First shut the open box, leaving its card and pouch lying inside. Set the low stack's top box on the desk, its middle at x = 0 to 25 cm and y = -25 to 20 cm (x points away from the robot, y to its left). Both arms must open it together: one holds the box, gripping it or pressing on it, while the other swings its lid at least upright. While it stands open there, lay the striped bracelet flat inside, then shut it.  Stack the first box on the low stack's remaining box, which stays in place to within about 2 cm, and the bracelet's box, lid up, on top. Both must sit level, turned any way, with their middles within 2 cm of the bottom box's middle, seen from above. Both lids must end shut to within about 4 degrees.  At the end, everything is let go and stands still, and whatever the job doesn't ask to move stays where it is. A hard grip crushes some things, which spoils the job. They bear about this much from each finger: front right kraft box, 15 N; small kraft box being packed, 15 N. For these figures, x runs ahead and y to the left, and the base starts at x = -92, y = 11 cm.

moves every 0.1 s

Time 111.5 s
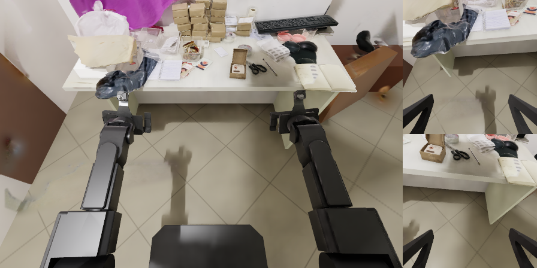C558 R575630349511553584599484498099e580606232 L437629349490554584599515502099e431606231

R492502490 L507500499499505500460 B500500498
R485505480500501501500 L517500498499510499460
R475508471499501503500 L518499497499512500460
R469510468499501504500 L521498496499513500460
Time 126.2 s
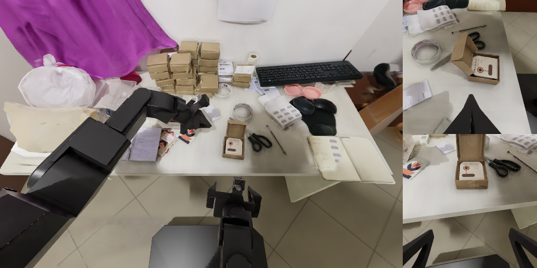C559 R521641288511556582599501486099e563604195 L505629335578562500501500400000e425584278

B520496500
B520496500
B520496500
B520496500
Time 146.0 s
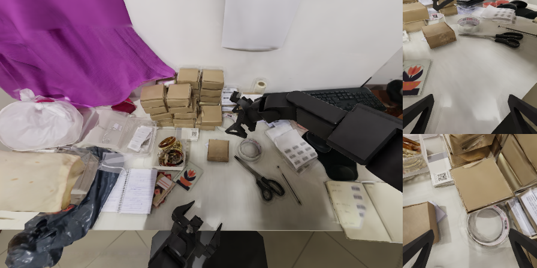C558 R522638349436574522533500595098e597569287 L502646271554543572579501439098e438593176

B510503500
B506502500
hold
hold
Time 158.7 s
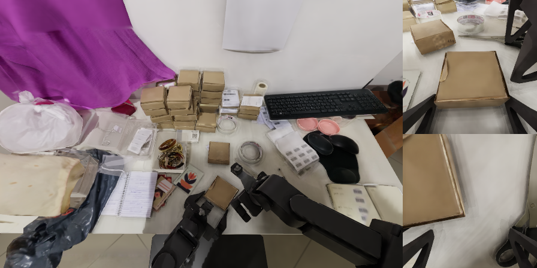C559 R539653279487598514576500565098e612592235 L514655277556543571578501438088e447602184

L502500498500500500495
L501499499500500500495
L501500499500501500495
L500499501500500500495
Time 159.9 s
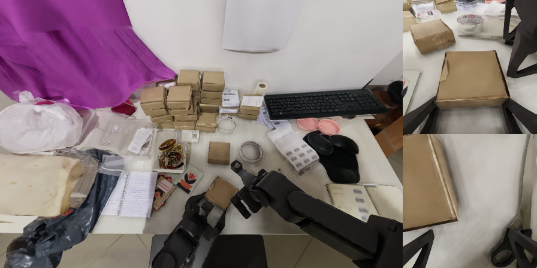C559 R539653281490599513576499565098e611592237 L514655276556543571578501438079e447602184

R489500502e495501510
R489500502e496501510
R491500501
R491502499 Le495501503
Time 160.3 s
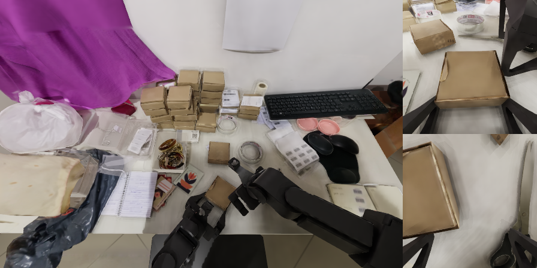C559 R538653283490599513576499565098e611592240 L514655276556543571578501438079e447602184

R489502500 Le494501503
R500500500500500500500 L500500500
R500500500
hold
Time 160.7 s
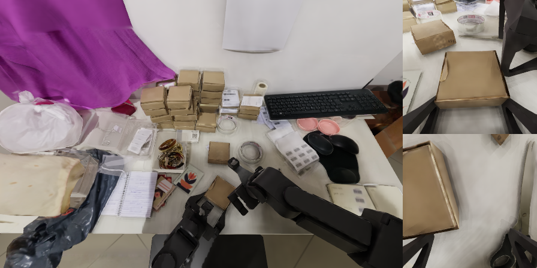C559 R538653283490599513576499565098e610593240 L514655277556543571578501438079e446602185

R497500499
R497500499
R492500496500499502500 L500500500500500500495
R487499494500498503500 L500500500500500500508
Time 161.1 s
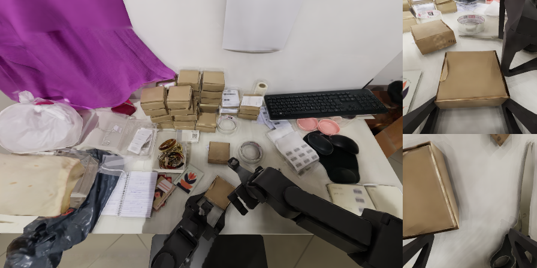C559 R537653283490599513576499565098e610593240 L514655277556543571578501438079e445602185

R488497495
R490496496
R490493497
R490490499
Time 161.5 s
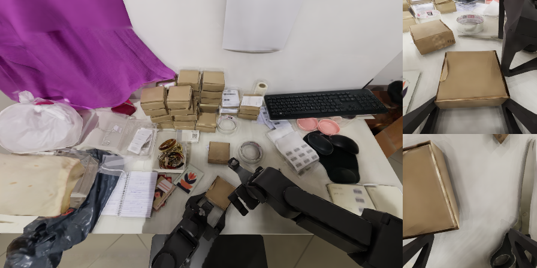C559 R538653283491599512576499565098e610593240 L514655276556543571578501437079e445602185

R490486500
R491483501501499503500
R493482503502499503500e504494511
R495482505502499503500e506492513
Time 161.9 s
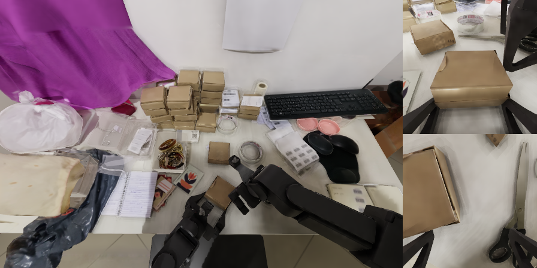C559 R538649283490599511576500565098e612591242 L514655277556543571578501438079e445602185

R495480508508497507500
R496481508512499511500
R497481507513499513500
R499482506512499513500
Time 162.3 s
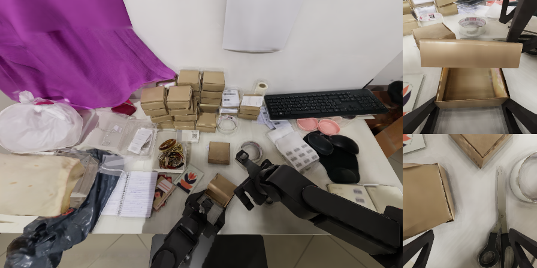C559 R539644288480595525575499566098e617587241 L514654278556542571578502438079e445603186

R500483507512500512500
R500483508512500512500
R500486508511499512500
R501487510509499509500 L499501498
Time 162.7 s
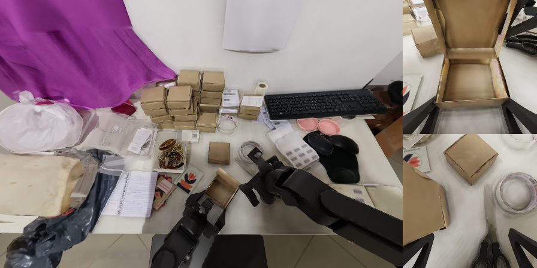C559 R540639293463583542575500566098e624582235 L514654278556542571578502437079e445603186

R504492508506500506500
R506499503503500504500
R508504501501500501500 L499500502
R507507501501500500500 L499500502
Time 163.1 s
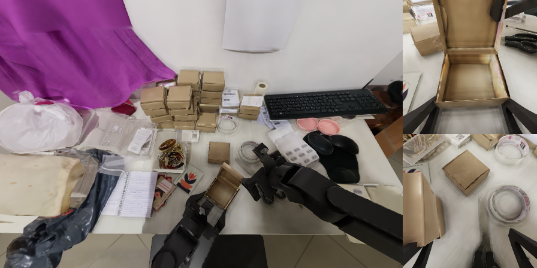C559 R541637296458577547575500567098e625581235 L514654277556543571578501437079e445602185

R507507502501501501500 L499499502
R508507501 L500499502
R508507500500501500500
R505505498
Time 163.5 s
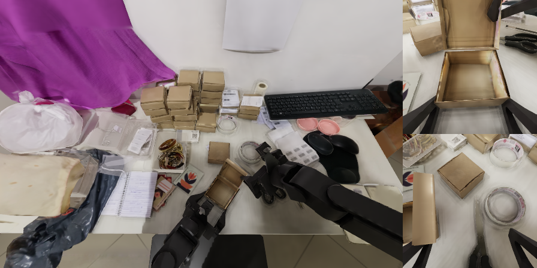C559 R542638298457575550575500566098e626580235 L514654277556543571578501437079e445602185

R504505496
R503504495
R502504496
R502504496
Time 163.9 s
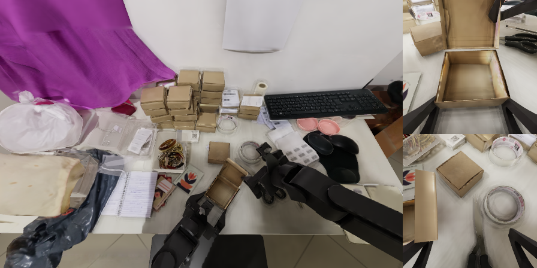C559 R543638298457575549575500566098e626580234 L514654277556543571578501437079e445602185

R502503497
R501501498
hold
hold
hold
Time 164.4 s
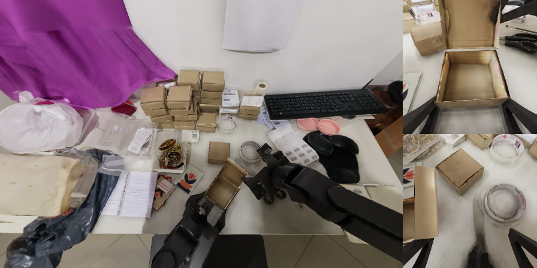C559 R543639298457576549575500566098e626580234 L514654277556543571578501437079e445602185

R502500496 L499500500500500500517
R505500493 L499500500500500500517
R510500488 L498499498500499501510
R513497487 L496498496
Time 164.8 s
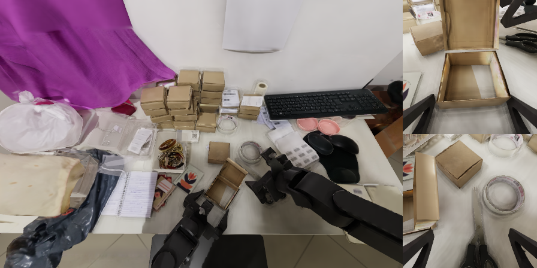C559 R547640294458577549576500565098e629577232 L514655277556543571578501438095e445602185

R521498493503497504500 L494495493
R528500502507496507500 L492492490
R530509516509497506500 L487490487
R521515522510496508500 L485488485
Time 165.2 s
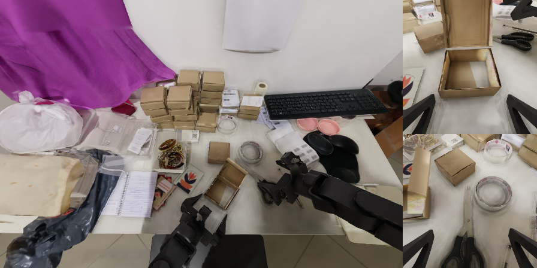C559 R555640295445564553570502571098e635570230 L512652272556543571578502437095e444600181

R509512516506498504500 L484479495495495503500
R505506511 L485470505490490506500
R495499505 L488457516492488505500
R493497504 L492455519492487503500
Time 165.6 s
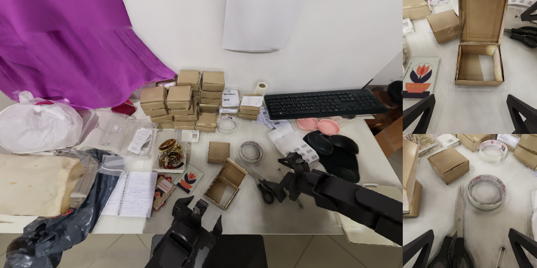C559 R558643298444562554570501571098e634570230 L506645272542561567584500446095e446597175

R493497504 L486461520492487504500
R494497504 L482467521491487505500
R495498503 L478474525491487505500e512511517
R497499501 L476479529492487505500e506515526
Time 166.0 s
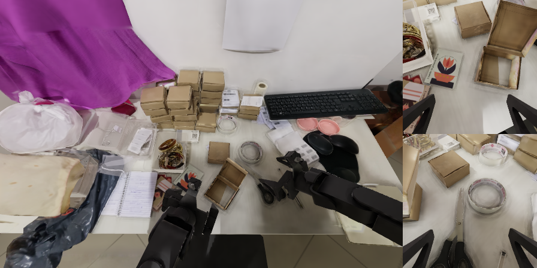C559 R557642299443562555570501572098e634571231 L499638275526576560592499461095e454598175

R498499500 L475482533493490506500
L474487530492489506500
L482491523496491503500
L482492523496492503500e494511531
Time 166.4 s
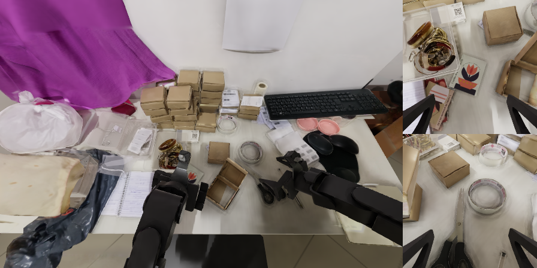C559 R557642299443561555570501572098e634571231 L489634286510586551597503476095e457605189

L474496523491490506500e490512539
L483494523496496505500
L485497521495495504500
L480504514491492505500
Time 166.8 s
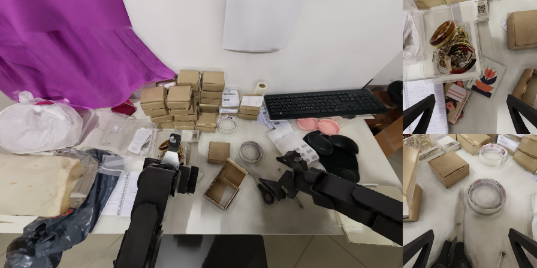C559 R557642299443561555570501572098e634571231 L481632293499591542598508484095e454608201

L480503518492492505500
L490498515497496502500e495504523
L491500511497496502500e493502518
L489503508495497503500
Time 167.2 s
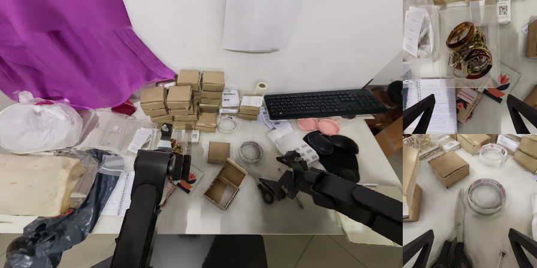C559 R557642299443561555570501572098e634571231 L476631298493593535599511491095e454610209

L491504508496497503500
L491500510497497502500
L490501507497497502500
L491502507498497502500
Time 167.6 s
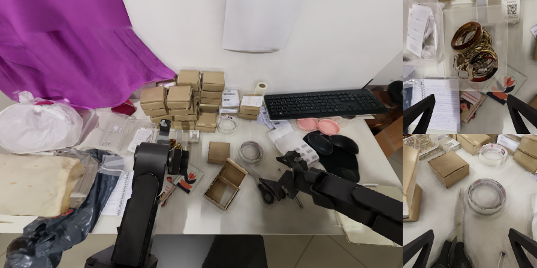C559 R557642299443561555570501572098e634571231 L474631301490594531599512493095e455610213

L491502506497497502500
L491502506497497502500
L498501505497496499500
L498502503
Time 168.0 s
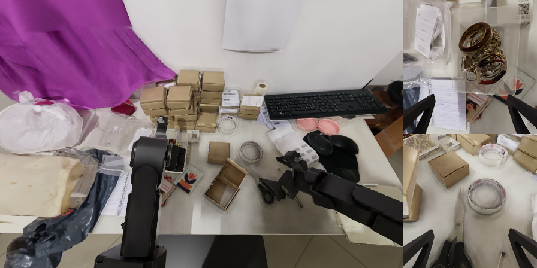C559 R557642299443561555570501572098e634571231 L471631303486595528599515495095e463610214

L499502501499497498500e502500502
L499502500e494500502
L498502501e494500502
L498502501e494500502
L499502501e494500501
L499502501e494500501
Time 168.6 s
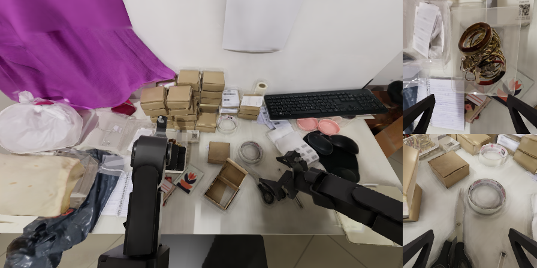C559 R557642299443561555570501572098e634571231 L471631303487595527599515496095e465610214

Le494500501
hold
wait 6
L501503501500500500495
L501507503500500500495
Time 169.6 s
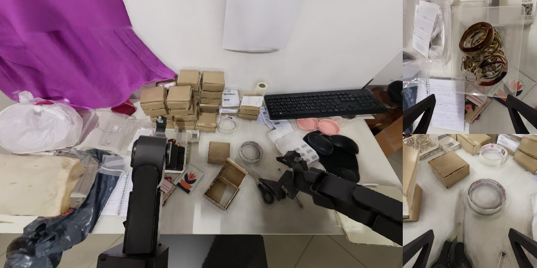C559 R557642299443561555570501572098e634571231 L471632303487595527599515497092e464610215

L503513504500500500490
L503516505500499500490e491501505
L504517505499499501490e490501506
L505516507499501502490
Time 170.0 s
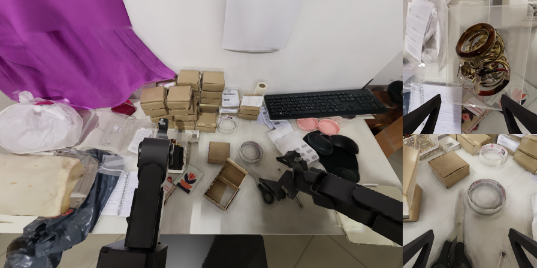C559 R557642299443561555570501572098e634571231 L471638306486595527599515499077e461611216

L506510504499501500490
L504509501500501500490
L502509501501501500490e490500502
L502512499499500500490e488500502
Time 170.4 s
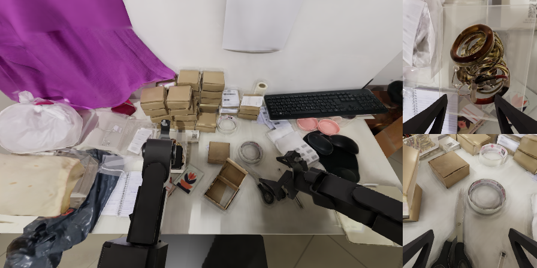C559 R557642299443561555570501572098e634571231 L472641307487595527599514500062e460611217

L500509499499502501490
L502507500500501500490
L502506502500501500490
L502507500499501501490
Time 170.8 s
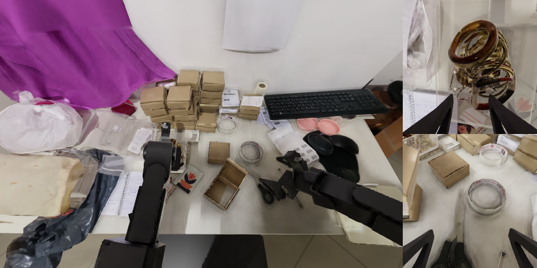C559 R557642299443561555570501572098e634571231 L471645307486595527599515498044e458611218

L502506501500501500490e491500504
L501505501500500500490e489500504
L500503501500501502490
L502501500500501501490
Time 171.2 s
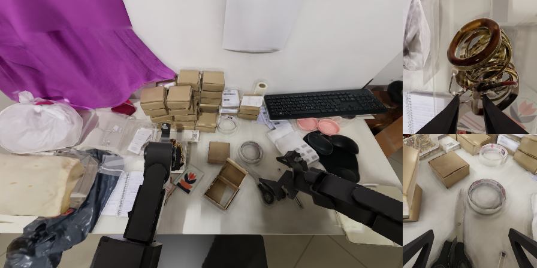C559 R557642299443561555570501572098e634571231 L471647307486596526599515499028e455611219

L504500500501501500490
L503499500501501500494
L502499499
L502499499
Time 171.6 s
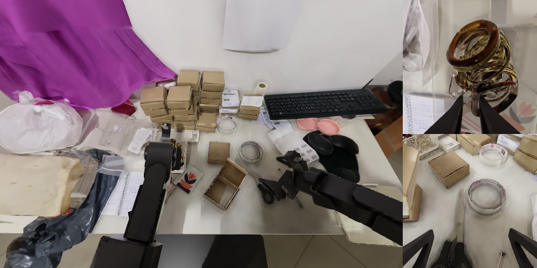C559 R557642299443561555570501572098e634571231 L471647307486595527599515499021e455611219

L502499499
L502499499
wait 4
L500500500500500500495
L500500501500500500495
L500500500500500500490
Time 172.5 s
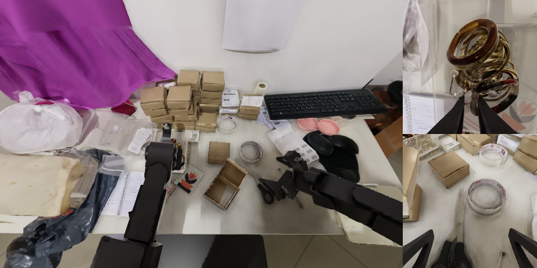C559 R557642299443561555570501572098e634571231 L472647307487595527599515498017e455611219

L500500500500500500491
L500500500500500500492
L500500500500500500493
L500501500499500500495
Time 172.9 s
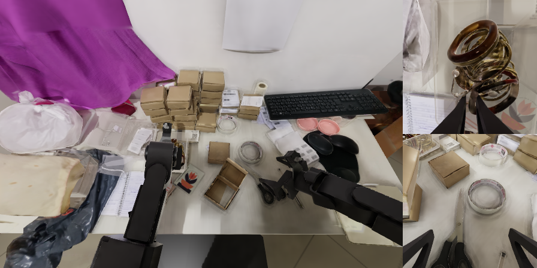C559 R557642299443561555570501572098e634571231 L472646308487595528599514498013e455611219

L499501500500500500495
L499501500500500500505
hold
hold
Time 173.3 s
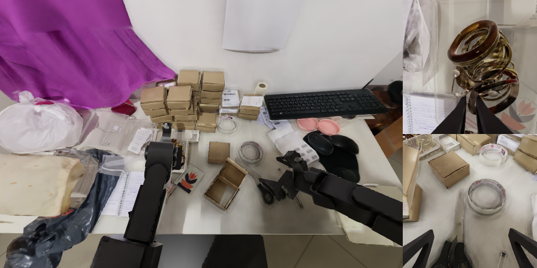C559 R557642299443561555570501572098e634571231 L472646308487595528599514498012e455611219

hold
L500500499
hold
L500498500
L500497500
L500497500
L500497500e492500504
L500498500e492500504
hold
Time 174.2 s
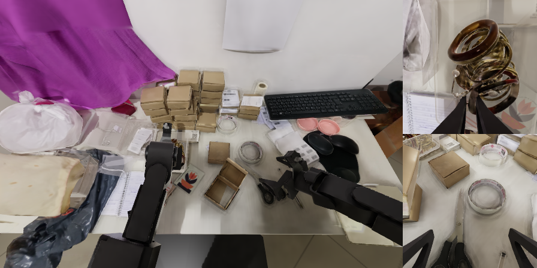C559 R557642299443561555570501572098e634571231 L472646307486595527599515498012e453610219

hold
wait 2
L499498500
L499497500
L499497501
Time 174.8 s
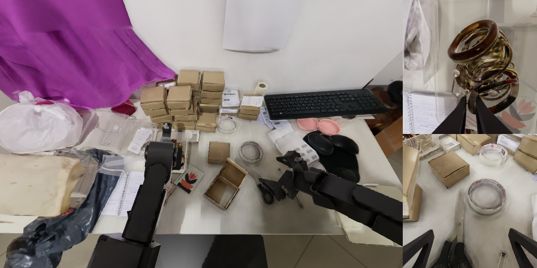C559 R557642299443561555570501572098e634571231 L472646307486595527599515498011e453610220

L500497501
L500497501
L500497501
L500497501500500500505
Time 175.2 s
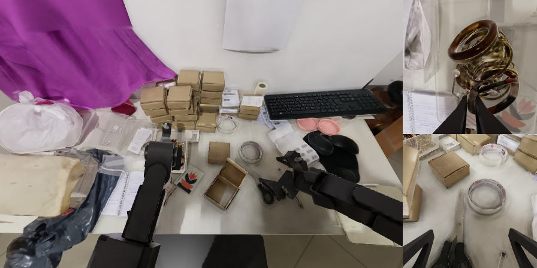C559 R557642299443561555570501572098e634571231 L472645307486595526599515498010e453610220

L500497501
L500498502
L500498502
L500498501
L500498501
L500498501
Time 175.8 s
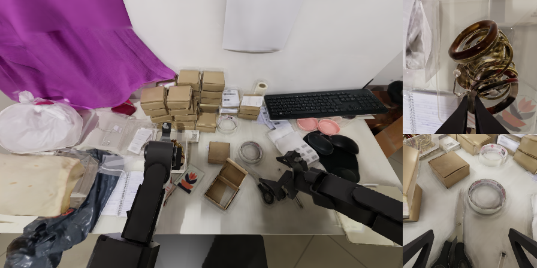C559 R557642299443561555570501572098e634571231 L472645307486595526599515498008e453610220

L501499501501500500505
hold
Le496500502
Le496500502
